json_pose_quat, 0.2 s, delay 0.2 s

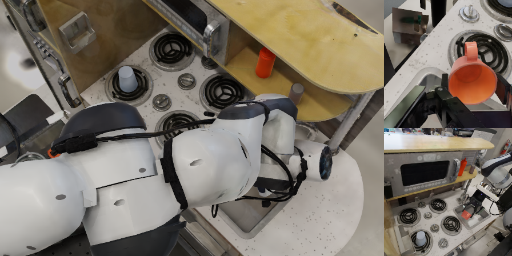R 555 -47 67, -27 72 -64, 84 50 21, 59. Camera 229 -361 1155, 29 32 -90, 74 -67 0
{"arm": {"position": [0.555, -0.047, 0.067], "rotation": [0.311, -0.411, -0.807, -0.287], "gripper": 0.059}}

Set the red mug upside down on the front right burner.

{"arm": {"position": [0.561, -0.011, 0.078], "rotation": [0.411, -0.491, -0.670, -0.375], "gripper": 0.018}}
